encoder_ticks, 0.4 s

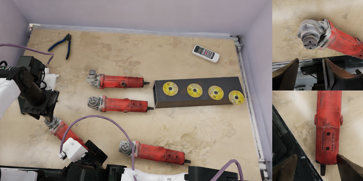R joints 88 106 65 -1 22 22, 89 156 80, 41 65 -64, 81 -58 -7, 71. L joints 1 91 72 -71 1 9, 239 310 126, -3 -1 -100, -16 -99 1, 47. Camera 42 -24 822, 41 -1 -91, 3 -100 2
3052,3258,2784,2042,2299,2298,71,2059,3083,2866,1241,2061,2154,47

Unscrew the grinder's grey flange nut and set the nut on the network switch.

3045,3262,2791,2039,2368,2291,71,2054,3070,2863,1248,2061,2161,46
